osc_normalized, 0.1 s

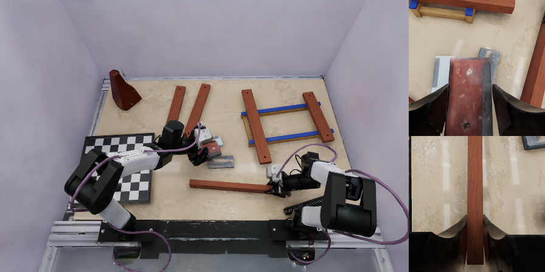R 149 -214 29, 9 82 -56, 100 -9 1, 20. L 287 13 96, 28 -84 -46, -95 -30 -3, 62. Camera -159 -1 963, 51 2 -86, 0 -100 -3

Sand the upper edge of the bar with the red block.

[0.000, 0.000, 0.000, 0.000, 0.000, 0.000, 1.00, -0.126, 0.048, 0.009, -0.001, -0.006, 0.008, 0.50]
